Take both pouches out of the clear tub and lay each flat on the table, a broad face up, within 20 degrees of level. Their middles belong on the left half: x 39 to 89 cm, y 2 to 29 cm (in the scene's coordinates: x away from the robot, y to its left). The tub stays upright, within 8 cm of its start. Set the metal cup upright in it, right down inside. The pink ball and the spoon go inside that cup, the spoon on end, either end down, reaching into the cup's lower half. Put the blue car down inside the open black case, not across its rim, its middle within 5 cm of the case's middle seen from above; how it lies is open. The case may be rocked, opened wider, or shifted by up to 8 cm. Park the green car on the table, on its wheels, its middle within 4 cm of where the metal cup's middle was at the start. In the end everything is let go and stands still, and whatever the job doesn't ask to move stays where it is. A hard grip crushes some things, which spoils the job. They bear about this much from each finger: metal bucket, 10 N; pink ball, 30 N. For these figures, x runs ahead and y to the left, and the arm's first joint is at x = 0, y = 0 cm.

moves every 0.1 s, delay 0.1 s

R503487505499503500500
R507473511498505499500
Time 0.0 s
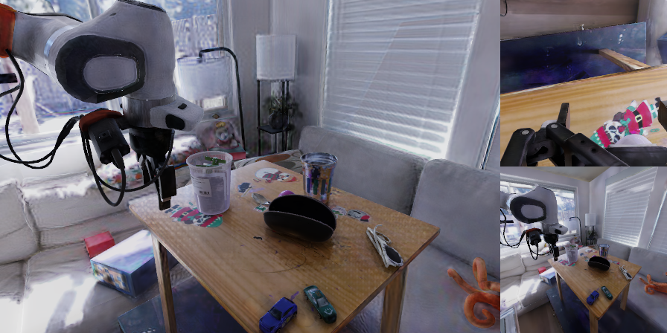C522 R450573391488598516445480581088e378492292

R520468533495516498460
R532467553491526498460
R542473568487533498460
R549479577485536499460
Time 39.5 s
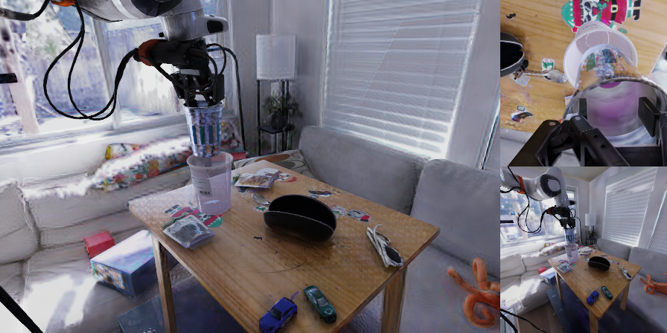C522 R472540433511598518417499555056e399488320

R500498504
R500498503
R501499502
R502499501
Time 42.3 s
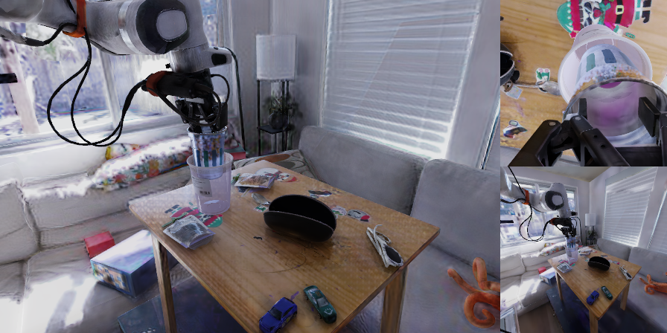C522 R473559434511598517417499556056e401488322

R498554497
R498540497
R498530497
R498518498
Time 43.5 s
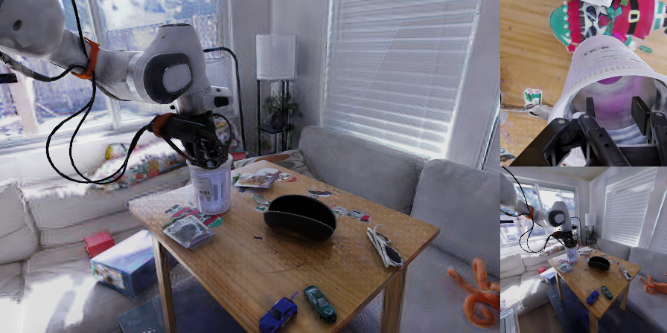C522 R473578434512598519417499556043e402488323

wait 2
R501484500
R501468500
R501442498500499500500
R502420495
R510435471498489501540
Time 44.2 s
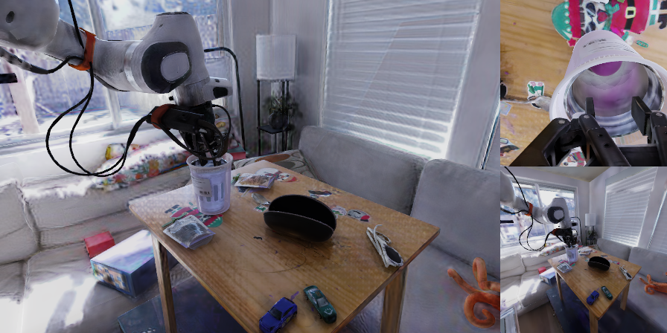C522 R473570434513597519417500556043e401488322

R519459448496480501540
R525493431494473502540
R527516424494470503532
R525530421495468504523
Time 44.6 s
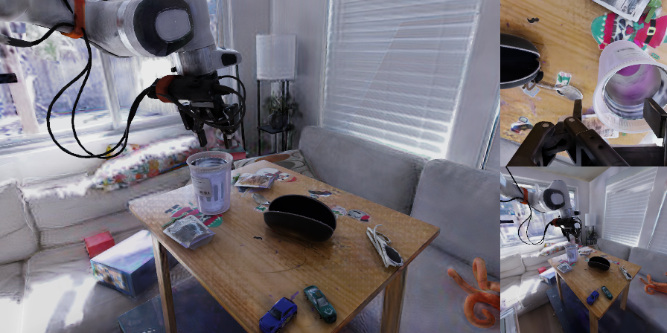C522 R480557420512598516408505539069e397487316

R522534420495468504514
R520532420496467504500
R519530421496467503500
R519528422496467502500
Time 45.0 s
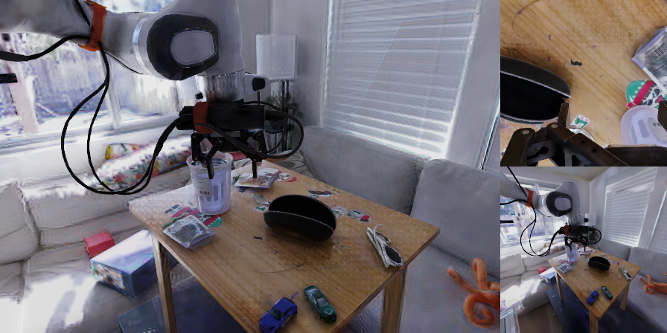C522 R491568395506599511400505507088e396487311

R520527422496467501500
R522527421496467501500
R524527421496467500500
R527528422496467500500
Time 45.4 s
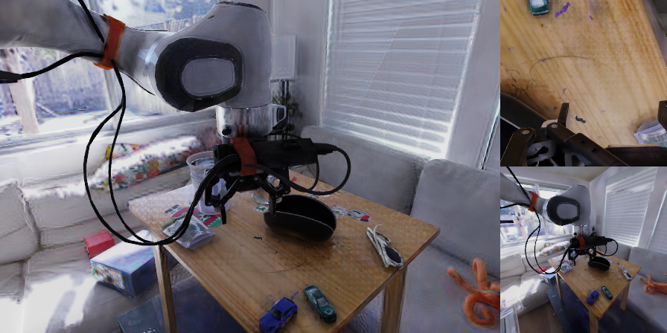C522 R498578371500600506403502474088e396487307

R528528423496467499500
R526529434496471499500
R524530444497475499500
R517528466498483500500
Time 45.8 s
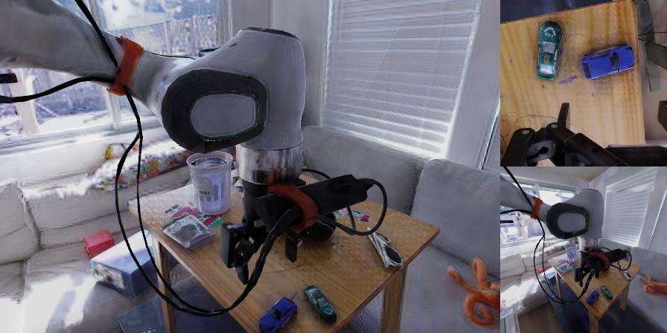C522 R506586347499600501416500445088e398488305

R512526483499490500500
R508517494499495500500
R507509499500497499500
R506502499
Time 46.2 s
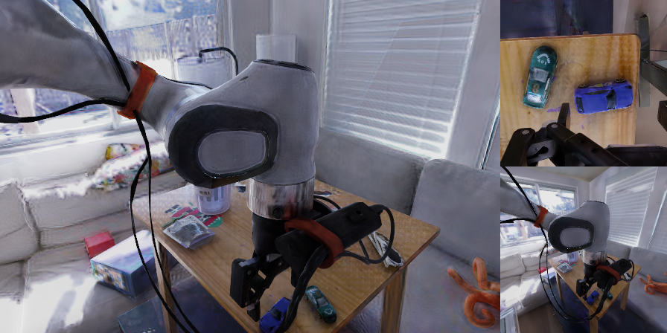C522 R508594341499600499422499437088e401488305

R506499499
R505498499
R505498499
R504499498
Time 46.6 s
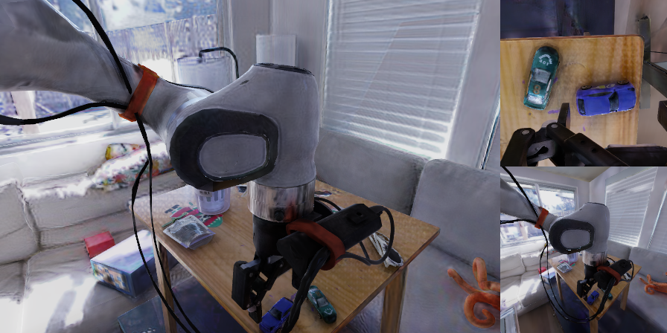C522 R508594341499600500423499436088e401488306

R503499498
R503499499
R502499500
hold
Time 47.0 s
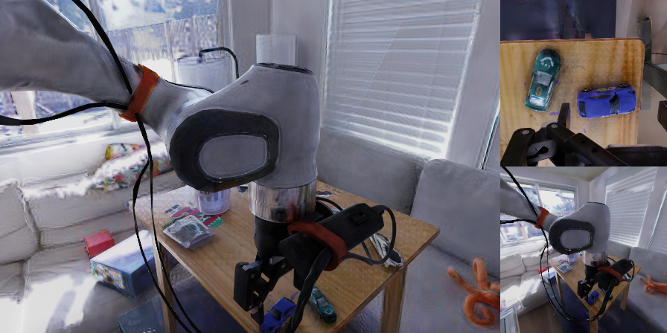C522 R509594341500600500423500436088e401488306

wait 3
R500502503500488501500
R499505506500477501500
R499519506500480501500
R499532505500488501500
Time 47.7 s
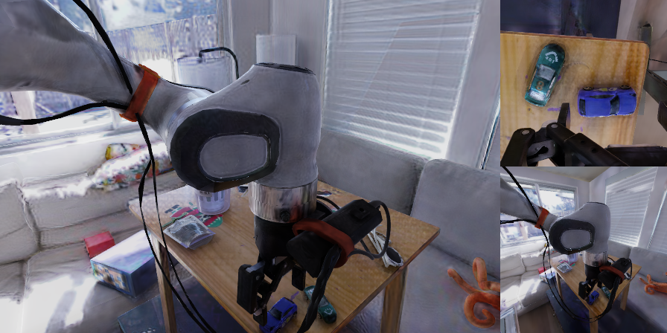C522 R509594341500600500432500427088e402488306

R498530504500494501500
R496524504
R495512504
R495503505
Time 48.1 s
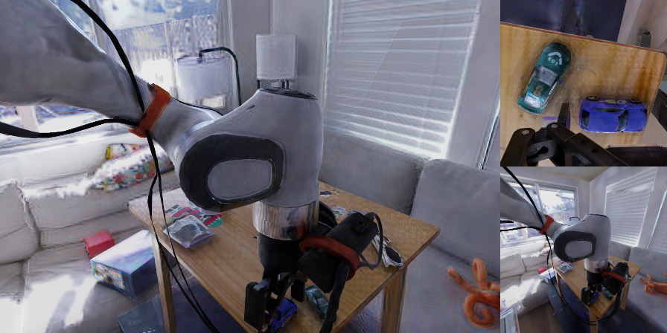C522 R510601341499600498438498422088e405488308

R495500505502500500460
R495500505502500500460
R495500505502500500460
R494500505502500500460
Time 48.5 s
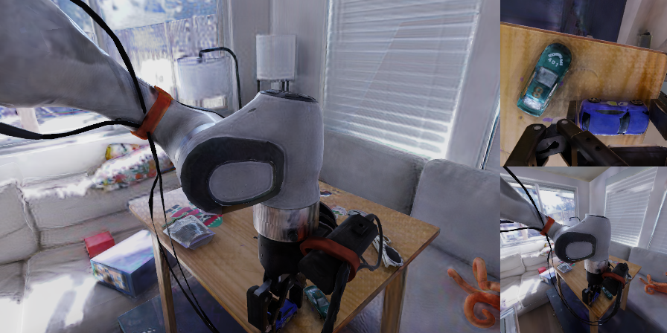C522 R510602341499600498438498422072e406488308

R494500505502500500460
R494500504502500500460
R494500503501500500460
R495500502
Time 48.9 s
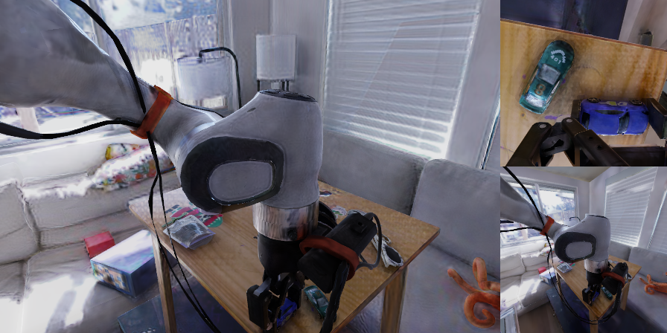C522 R510602342499600499438499421068e406488308

R496500501
R497501500
hold
hold
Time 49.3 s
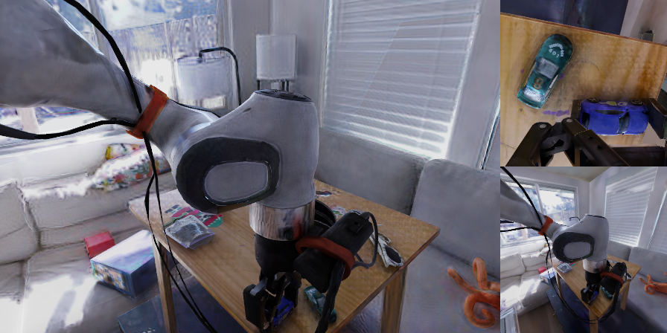C522 R509602342499600499438499421068e405488308

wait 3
R501486500
R501471501
R503446508500506500490
R505424515500511500490
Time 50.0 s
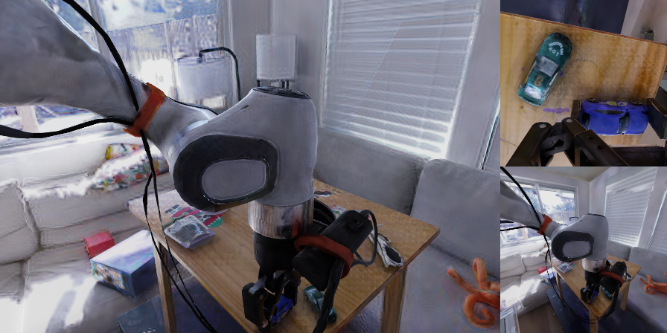C522 R509599342500600500438500422068e403488307

R509416530499521500490
R512416543499529501490
R515429556498537502490
R519441564498542502490
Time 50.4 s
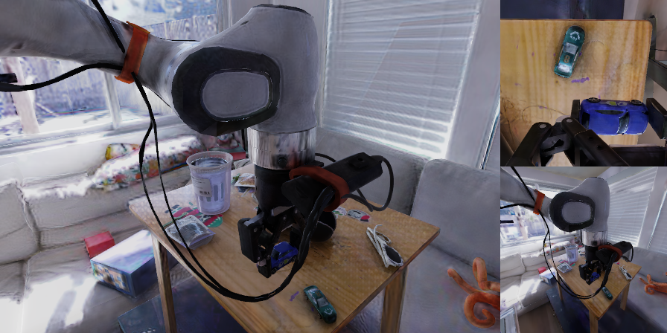C522 R510577351501600502422502437068e400488305

R523452569497545503490
R527458571497547504490
R529460572497548504490
R531460572497549504490
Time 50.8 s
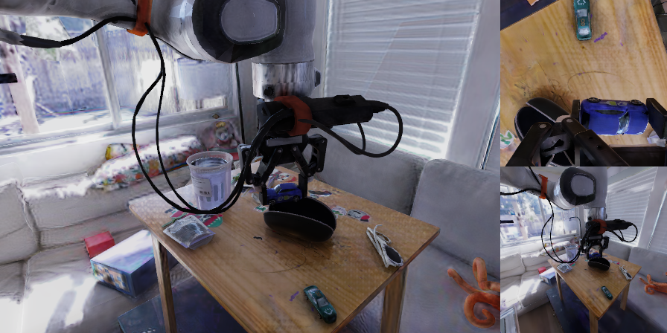C522 R513561370502600503403503478068e405488312

R531469572497549504490
R530479573497549503490
R527514561497540503490
R523545549497532503490
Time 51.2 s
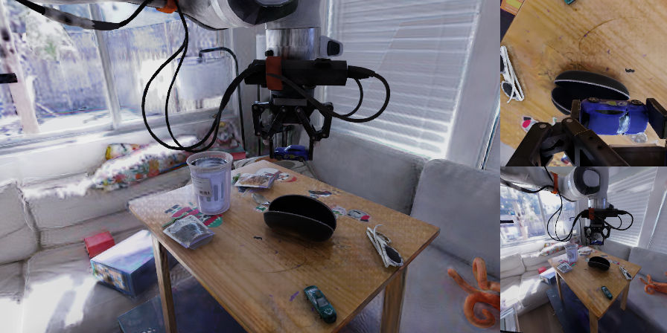C522 R519551391502600503403501526068e416491324

R518572530497520503490
R515584516498512502490
R509587506498506502490
R503586501499503501490
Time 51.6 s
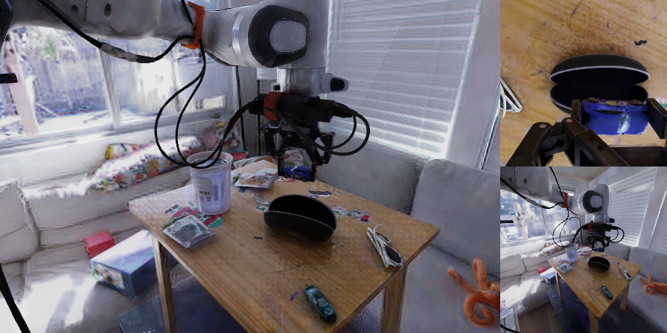C522 R523571400500600501411500545068e424495332

R501575499
R500566499
R500548499
R500534500
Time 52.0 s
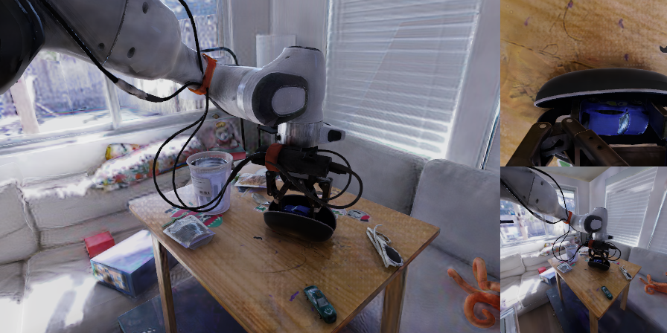C522 R523594400500600500411500546068e427497335

R501519500
R502509501
R502504501500501501514
R502503501500501501511
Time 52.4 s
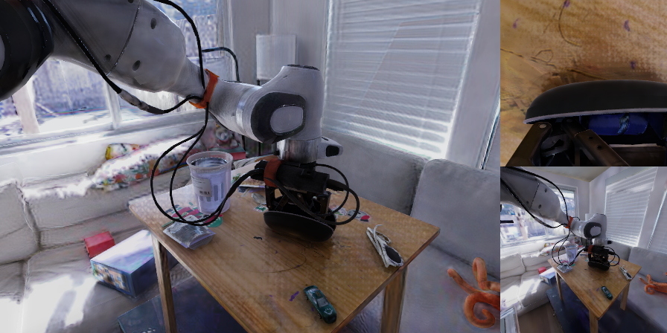C522 R523599400500600500411500546068e428498336

R502503501500501501511
R502503501500501501505
R502503501
R502503501
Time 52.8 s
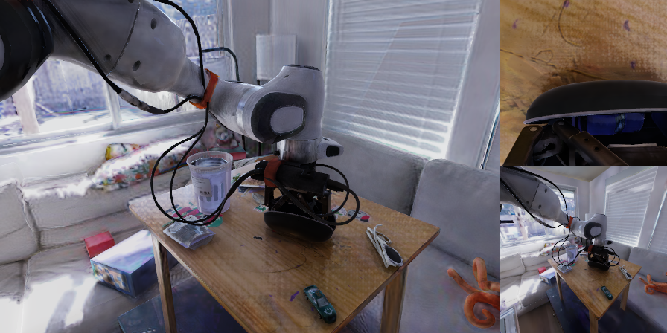C522 R523599400500600500412500547079e428498336

R502503502
R502502502
R502500502
R502499502
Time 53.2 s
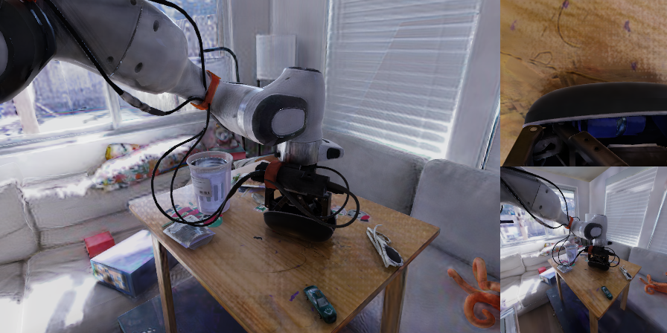C522 R523600400499600500412499547079e429498336

R502498501
hold
hold
hold
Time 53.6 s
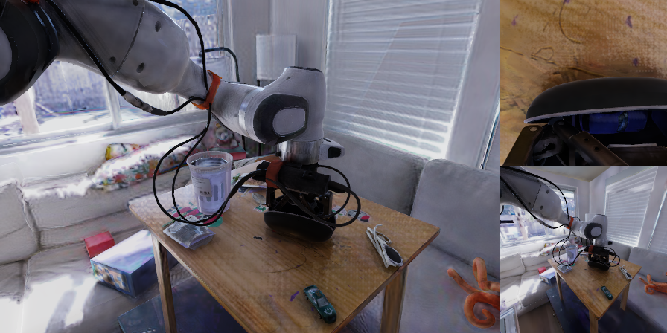C522 R524600401500600500412500547079e429498336

hold
hold
R499483499
R499465500
R500438499
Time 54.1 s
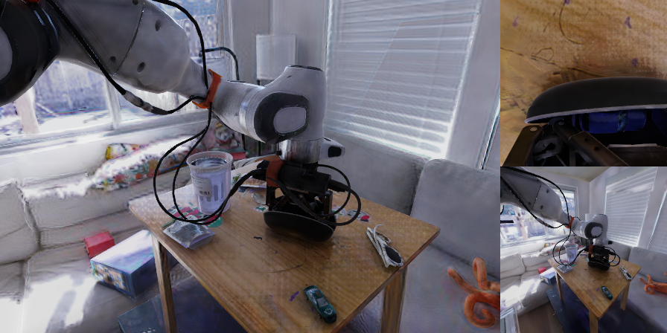C522 R524599401499600500412499547079e429498336

R499416498
R499428472500488499468
R500448448500477499468
R501488423500466499471
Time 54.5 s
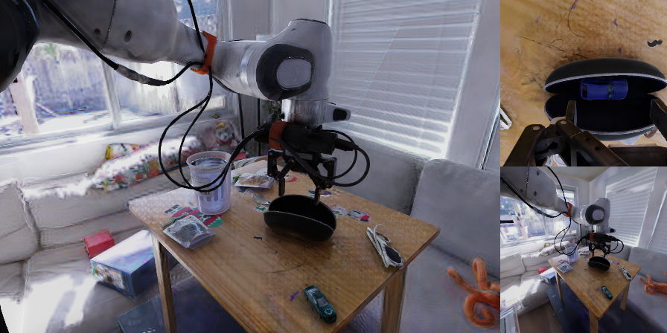C522 R524579399499600501410498543071e426496333

R501518409499461499482
R498539403498458499492
R495546404499457498500
R493542414500459497500
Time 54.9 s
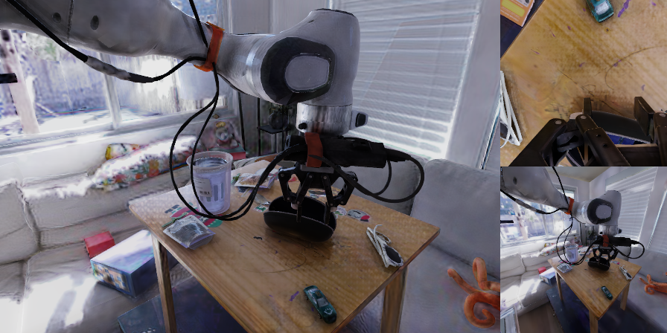C522 R528581375496600500400496508048e423493325

R491536423500462496500
R490525443500470496500
R489516459500477496500
R490507477500485496500
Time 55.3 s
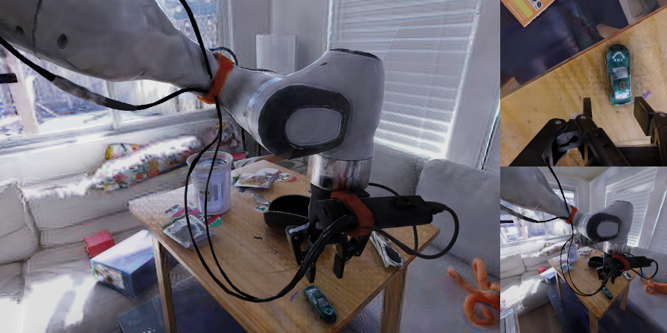C522 R528592353496600500403496475048e421491320

R492502488500490496500
R493499493500493496500
R494499494500495496500
R494499494499496496500
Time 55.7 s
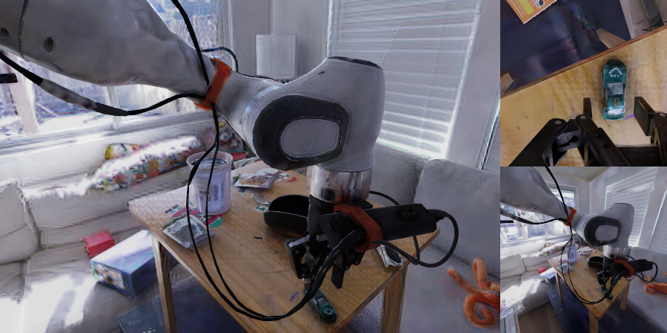C522 R528594350496600500405496468048e420491318

R494499494499496496500
R493500494499497497500
R494500497
R496501498
